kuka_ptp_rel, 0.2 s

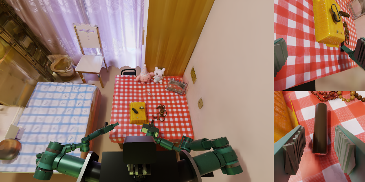R joints -79 99 46 -69 -43 75 92, 399 -136 30, 67 -19 -71, -34 -94 -7, 34. L joints 82 54 -29 -101 25 28 -120, 359 208 148, 57 -62 -54, -6 -69 72, 79. Camera -95 8 1383, 55 -1 -83, -2 -100 0

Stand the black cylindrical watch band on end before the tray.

R: PTP_REL {A1 0.17, A2 0.11, A3 0.15, A4 0.84, A5 0.04, A6 -0.59, A7 0.22}
R: GRIP(23.2)
L: GRIP(80.0)
